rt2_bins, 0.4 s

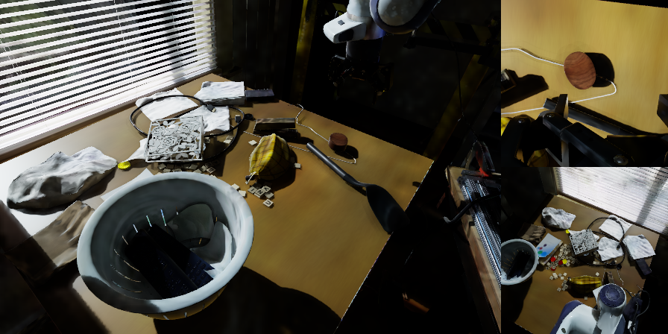R 379 -294 172, -12 -11 -99, -93 36 7, 88. Camera 479 465 545, 17 -74 -65, -97 -24 2

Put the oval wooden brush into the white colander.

0 131 121 99 143 116 164 0
